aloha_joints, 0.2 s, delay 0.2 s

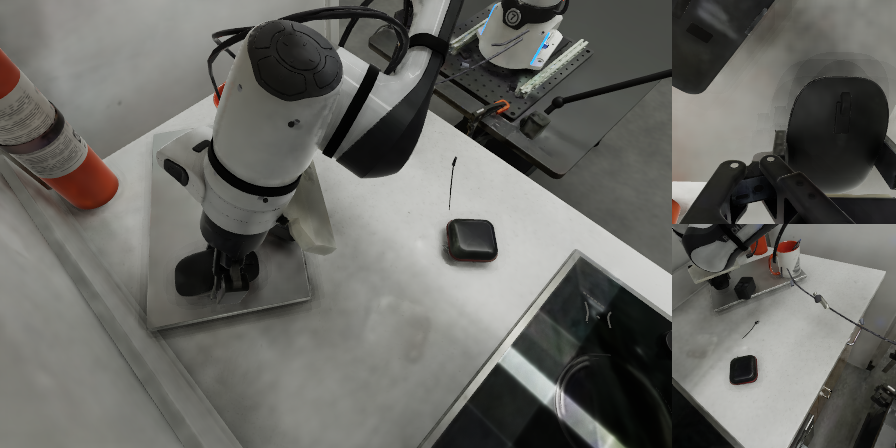R joints -6 60 24 -59 -45 132 56, 862 70 52, 38 -18 -91, 46 89 2, 62. Camera 861 312 530, -32 -35 -88, -74 67 0
[-0.112, 1.045, 0.415, -1.027, -0.778, 2.298, 0.976, 0.74]

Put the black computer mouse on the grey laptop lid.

[-0.098, 1.098, 0.406, -0.968, -0.779, 2.279, 0.951, 0.47]
